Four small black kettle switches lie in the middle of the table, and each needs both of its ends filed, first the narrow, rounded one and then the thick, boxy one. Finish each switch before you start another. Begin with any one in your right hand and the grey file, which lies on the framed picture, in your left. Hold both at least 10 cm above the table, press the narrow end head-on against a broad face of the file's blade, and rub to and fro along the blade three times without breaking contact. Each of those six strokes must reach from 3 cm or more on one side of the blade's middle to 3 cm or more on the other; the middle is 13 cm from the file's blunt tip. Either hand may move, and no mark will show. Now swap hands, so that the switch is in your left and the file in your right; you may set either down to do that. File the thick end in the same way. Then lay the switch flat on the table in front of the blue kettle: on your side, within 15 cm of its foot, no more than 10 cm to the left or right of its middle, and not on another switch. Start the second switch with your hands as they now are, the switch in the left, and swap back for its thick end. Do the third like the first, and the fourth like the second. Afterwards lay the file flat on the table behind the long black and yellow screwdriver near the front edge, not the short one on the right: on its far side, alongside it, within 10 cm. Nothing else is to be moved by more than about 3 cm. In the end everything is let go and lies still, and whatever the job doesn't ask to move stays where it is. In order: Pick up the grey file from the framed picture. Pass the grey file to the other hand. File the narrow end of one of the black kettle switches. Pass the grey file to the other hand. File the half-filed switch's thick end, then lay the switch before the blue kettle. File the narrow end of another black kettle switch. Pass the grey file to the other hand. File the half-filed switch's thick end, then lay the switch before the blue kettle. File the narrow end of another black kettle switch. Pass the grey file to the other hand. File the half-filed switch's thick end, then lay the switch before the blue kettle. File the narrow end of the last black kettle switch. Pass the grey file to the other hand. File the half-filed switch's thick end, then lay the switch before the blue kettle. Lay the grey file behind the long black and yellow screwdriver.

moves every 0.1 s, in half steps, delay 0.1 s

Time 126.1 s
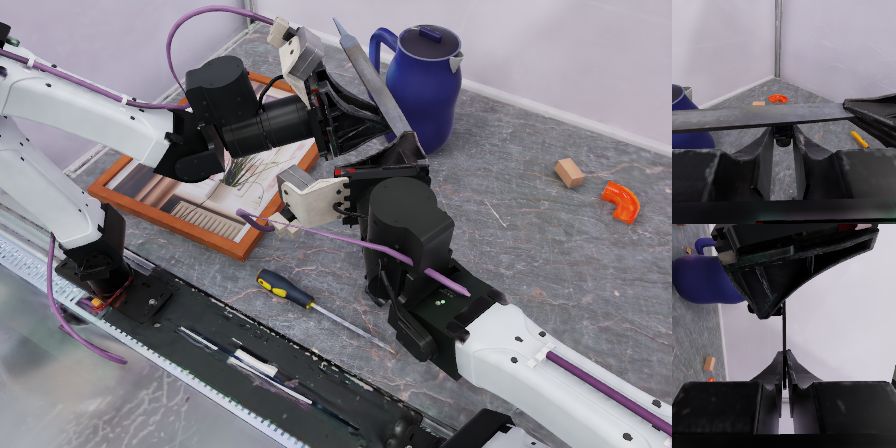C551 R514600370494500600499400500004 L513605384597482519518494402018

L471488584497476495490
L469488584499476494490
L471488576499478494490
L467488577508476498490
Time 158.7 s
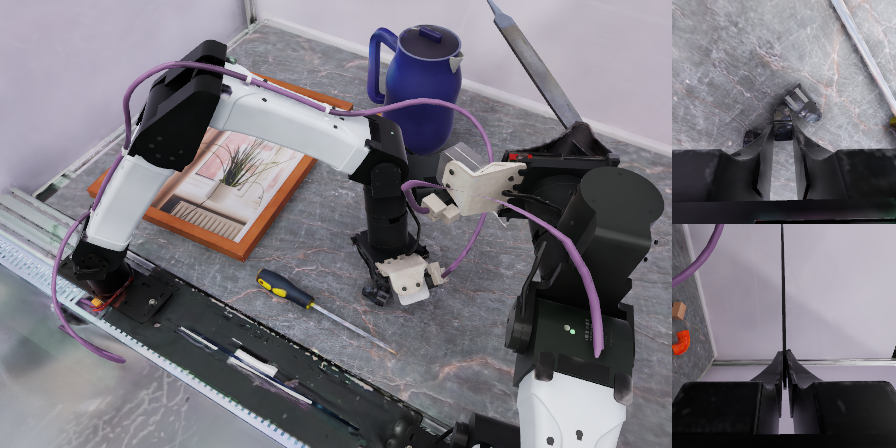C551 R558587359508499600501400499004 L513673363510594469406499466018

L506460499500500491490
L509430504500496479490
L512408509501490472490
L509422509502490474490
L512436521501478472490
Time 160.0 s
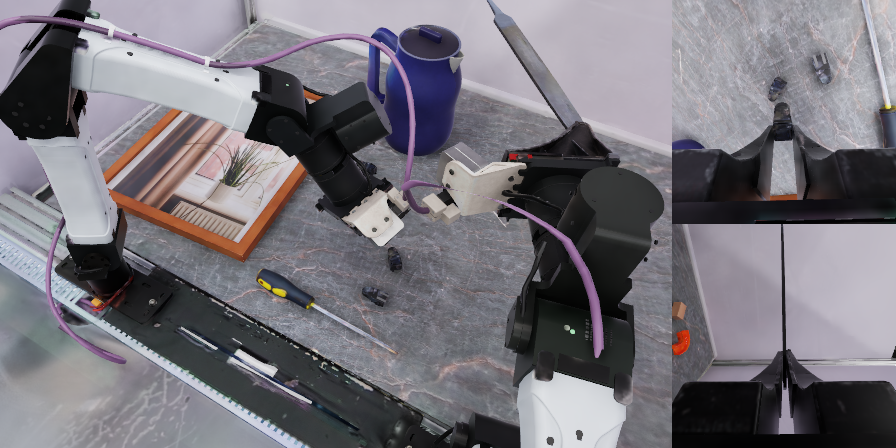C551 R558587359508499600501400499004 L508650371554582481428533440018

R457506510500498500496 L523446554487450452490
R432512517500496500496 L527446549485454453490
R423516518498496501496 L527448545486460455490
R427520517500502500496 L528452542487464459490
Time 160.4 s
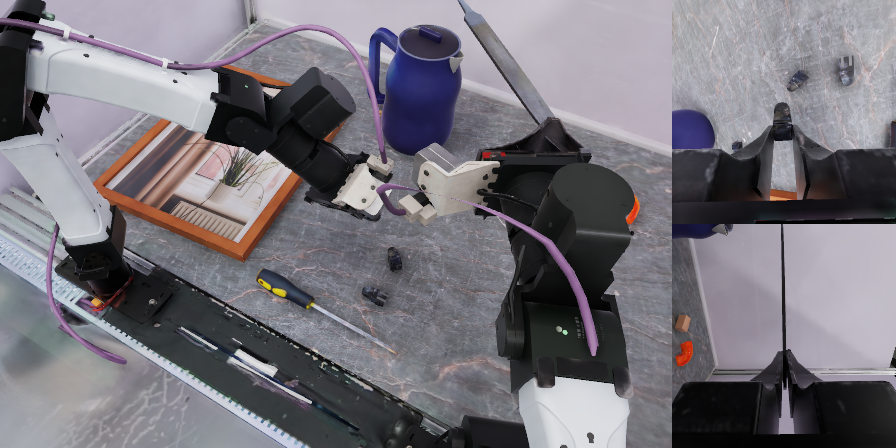C551 R548587361502499600500400499004 L507645377571570490448542425018

R463520511500510500496 L527462533490472469490
R468522513500514500496 L526460534490472469490
R461532517498514501496 L521460534489472467490
R440538520496510500496 L514460538487470464490
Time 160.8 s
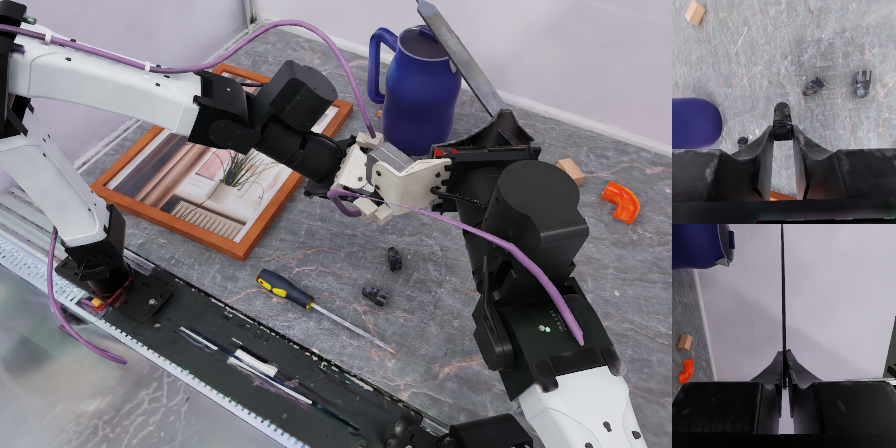C551 R537586362499496600500400496004 L508641380579561495462544419018

R448536517496504500496 L517462534490476469490
R453534515497506499496 L519456535489476467490
R455534514497510499497 L521454534488476466490
R438530512500508500496 L514456538486472462490
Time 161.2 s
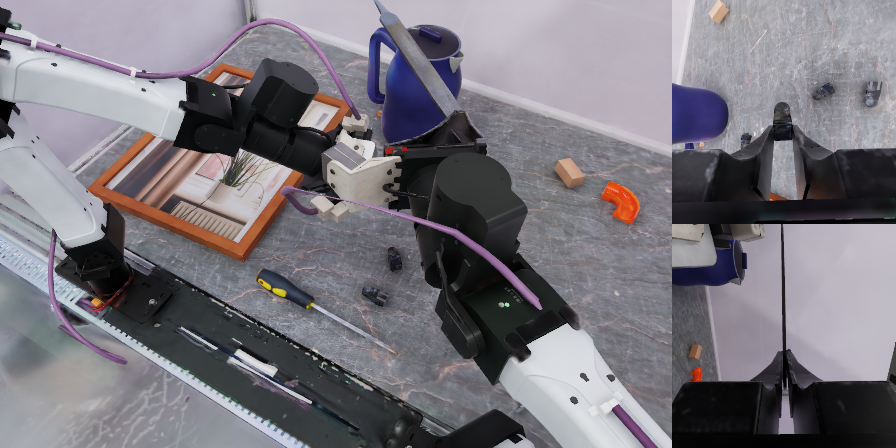C551 R526590366497500600499400500004 L507639383586552500474544414018

R444528510 L516460532489476467490
R451544511500502500496 L516450537486476462490
R461552508501504502496 L516442541485474456490
R467552507 L511450540485476460490
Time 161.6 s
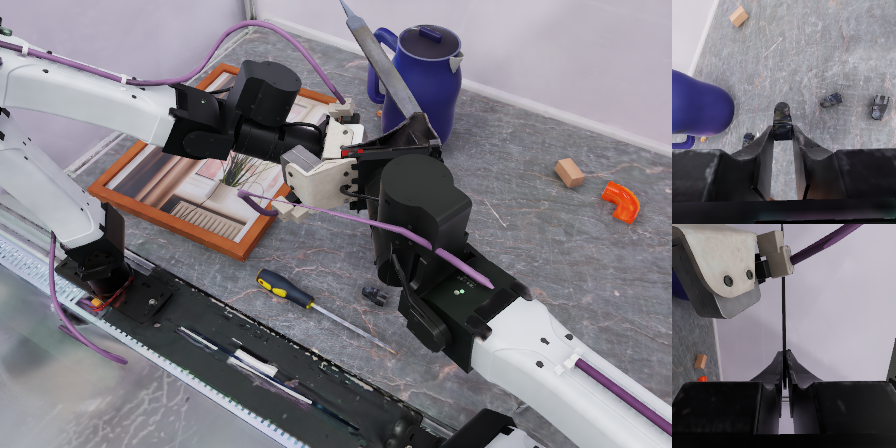C551 R516592368495499600499400499004 L506636386591542506486542410018

R472554504 L510442543484474454490
R487544498499500498496 L511432544483472448490
R502530495 L508428551479470441490
R502526495 L507422553477470437490
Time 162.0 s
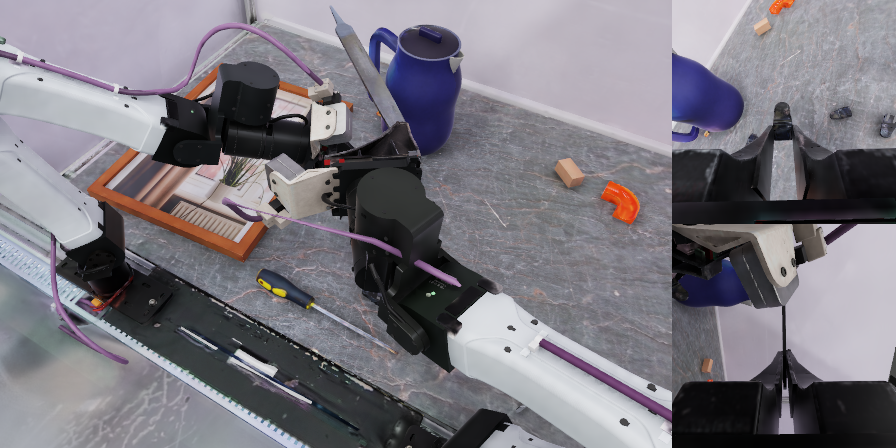C551 R512597370495498600500400498004 L505632390595528513501537407018

R500526496 L506412552477472433490
R497528495495500496496 L503406551477474430490
R497532495493500495496 L503408546478478432490
R498530497493500495496 L503414542480482435490
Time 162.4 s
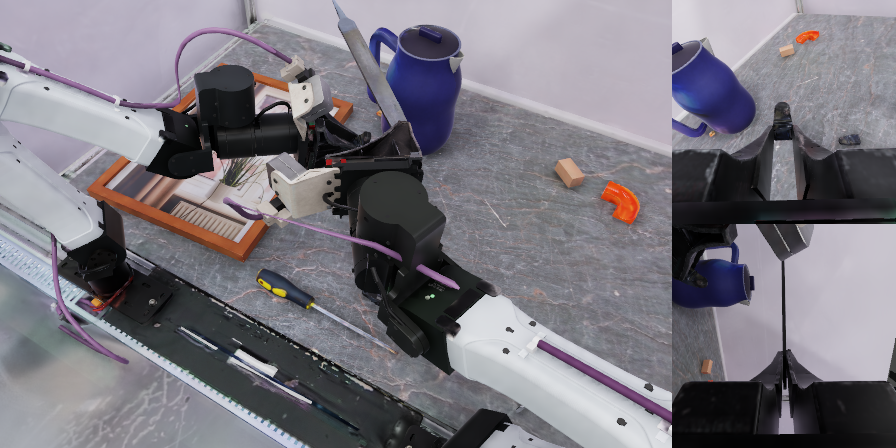C551 R512597370496496600501400496004 L504626396597508522520526405018

R498520497495498496496 L503424535482484443490
R499512498 L504440528484488454490
R499506498 L504450523485490460490
L503456521487490464490
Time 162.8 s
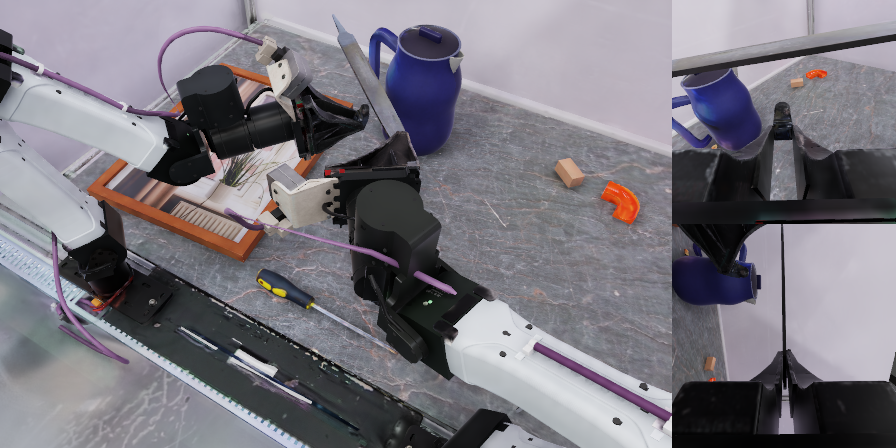C551 R512600369496498600499400498004 L504617398595488527529514405018

L503466521487490468490
L502474520487490473490
L503474517488492475490
L503478514490494478490
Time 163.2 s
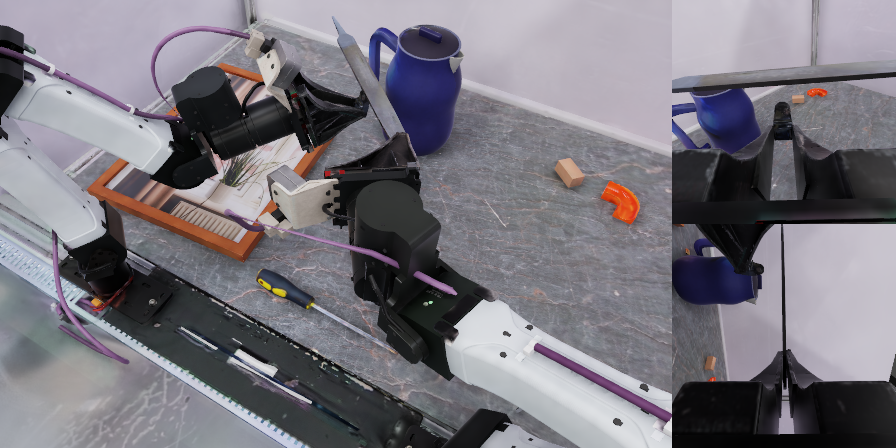C551 R512600369496499600499400499004 L504612400593478531533508406018

L503486514490494483490
L503492514493496488490
L503498514492496490490
L505502513493496492490
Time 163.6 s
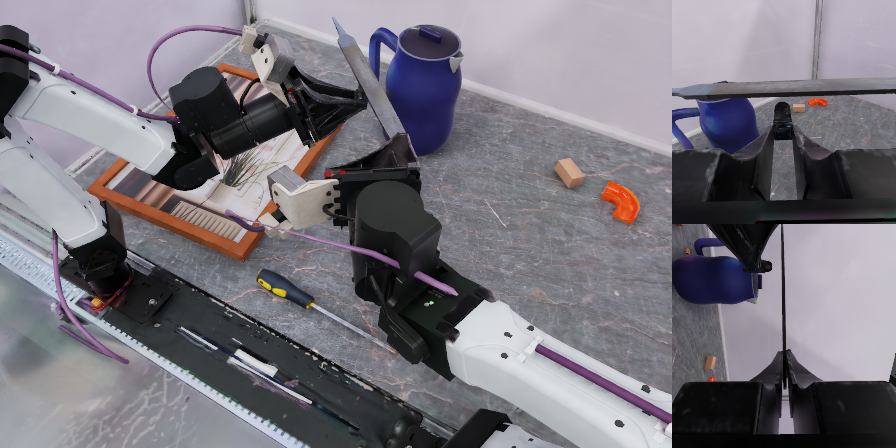C551 R512600369496499600499400499004 L504610400591474532534504406018

L506504510493496492490
L506504510494496494490
L504504511495496496490
L501496506
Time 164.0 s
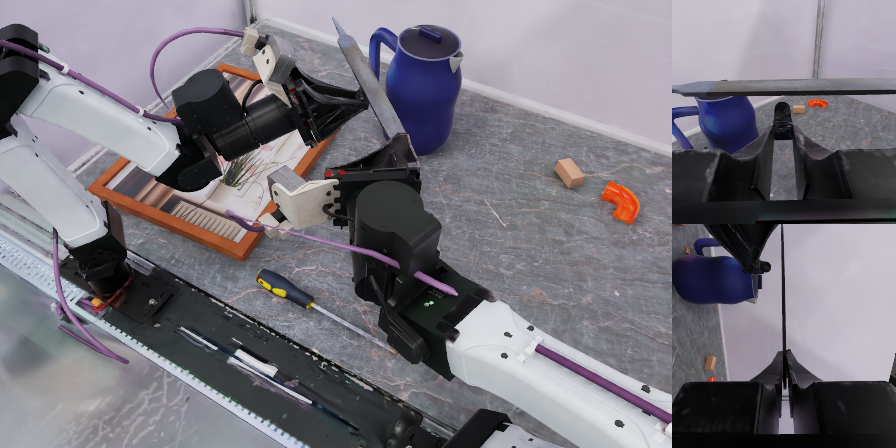C551 R512600369496499600499400499004 L505611401590473533535502406018

L499492503
L500494500
hold
hold
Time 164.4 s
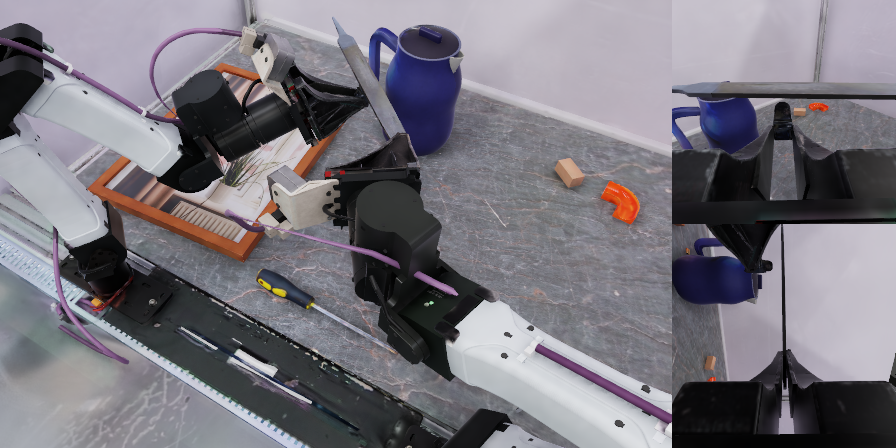C551 R512600369496499600499400499004 L504610402589471535536501407018

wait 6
L502496499
L499488498
L497476495
L493460495
L492452493
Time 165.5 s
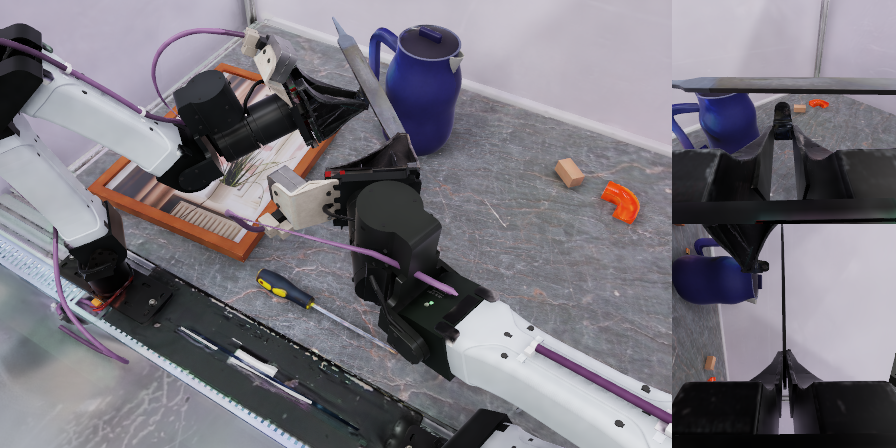C551 R512600369496499600499400499004 L504611402590474535536501407018

L494450497503500494490
L499464498
L501476497
L501476497
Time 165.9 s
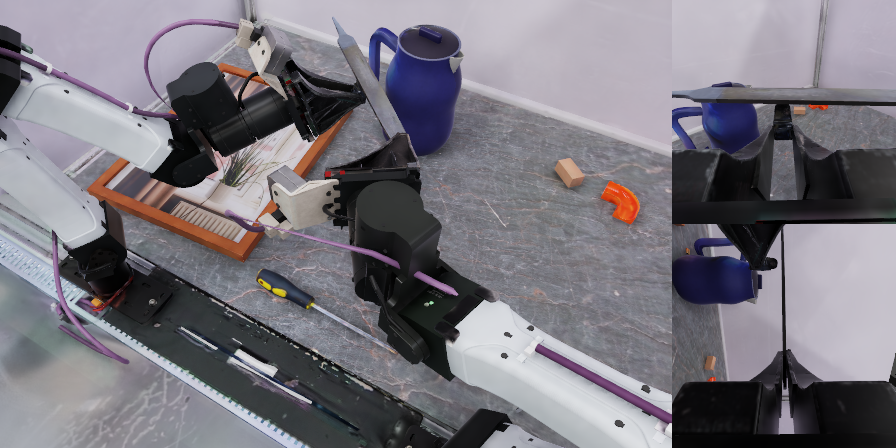C551 R512600369496499600499400499004 L503608401590473535536501407018

L501474497
L499472498
L499476498
L499486498
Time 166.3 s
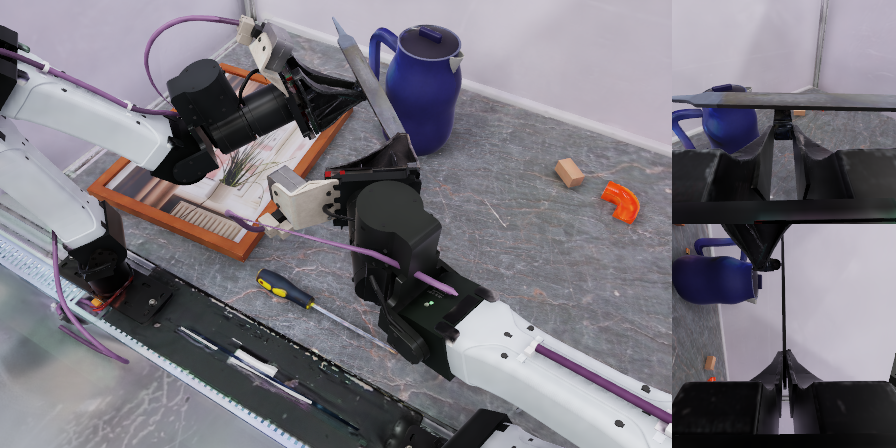C551 R512600369496499600499400499004 L504607401590473535536501407018

L499488498
L499488498
L499490498
L499490498
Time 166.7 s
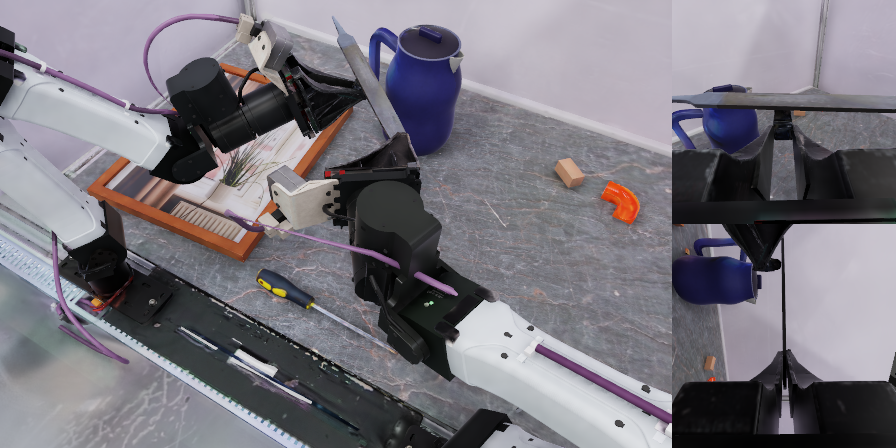C551 R512600369496499600499400499004 L504606401590473535536500407018

L499490498
L499490498
L499492498
L499492498
L499492498
L499494498
L499494498
L499494498
L499494498
L499496498
L499496498
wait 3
R500504500 L498496501505498502490
L498494501509498504490
R500504500 L506494478514504504490
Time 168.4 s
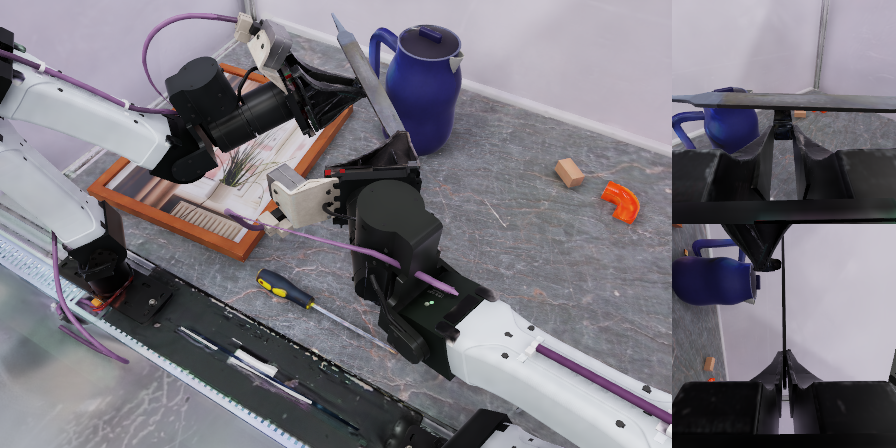C551 R512599369496498600500400498004 L504605401589472535537502407018

R500506500 L514494456515510506490
R501508502 L522498428512518505490
R499508503 L527500412506524503490
R501508502 L522502428504522503490
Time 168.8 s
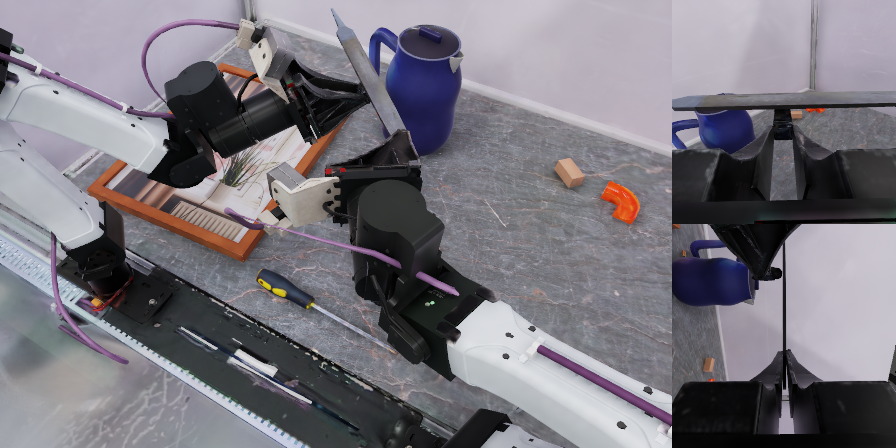C551 R512599369496497600500400497004 L505604395591471529533507406018

R501510502 L520502425501524502490
R499510503 L519502419501526502490
R498510501 L516502422501526502490
R498508501 L515500421493528499490
